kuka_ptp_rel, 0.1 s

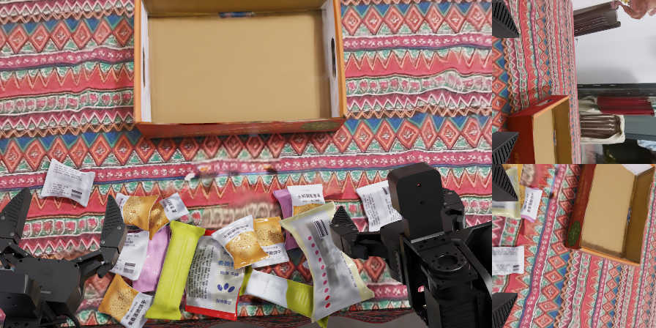R joints 6 -34 1 -146 -117 70 -88, 333 -177 116, 57 12 -81, 22 -98 1, 108. L joints 47 13 10 -142 13 14 -3, 374 240 118, 96 -13 -26, -14 -99 -2, 108. Camera 154 14 1016, 26 -1 -97, -5 -100 0

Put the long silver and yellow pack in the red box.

R: PTP_REL {A1 -6.06, A2 -5.73, A3 8.80, A4 0.55, A5 -2.48, A6 -7.40, A7 0.28}
